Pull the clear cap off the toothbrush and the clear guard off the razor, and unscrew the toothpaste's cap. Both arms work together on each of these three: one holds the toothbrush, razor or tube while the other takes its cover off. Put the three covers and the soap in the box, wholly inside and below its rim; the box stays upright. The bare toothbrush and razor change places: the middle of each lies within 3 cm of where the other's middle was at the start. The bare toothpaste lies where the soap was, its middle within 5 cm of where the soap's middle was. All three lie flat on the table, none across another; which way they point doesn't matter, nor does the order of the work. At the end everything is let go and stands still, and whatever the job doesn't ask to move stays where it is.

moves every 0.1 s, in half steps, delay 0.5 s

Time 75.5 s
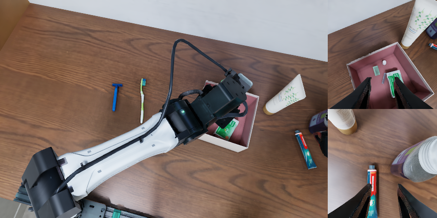C571 R630667287505586550597484518037 L547637303557565551568497427032

R496502501 L365564407499516502500
R496504501 L377584414499516504500
R496504501 L390594417499516504500
R498504500 L417590434497514505500
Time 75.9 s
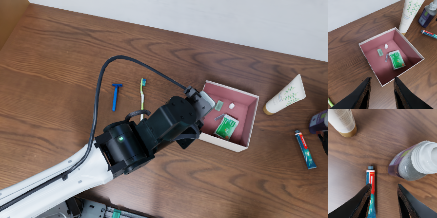C571 R631663287507585552597481518037 L523631289561563548563498423032

R500504498 L442576451497510505500
R500504498 L468552471497508505500
R500504498 L481540482495506505500
R500504498 L491530488495504505500
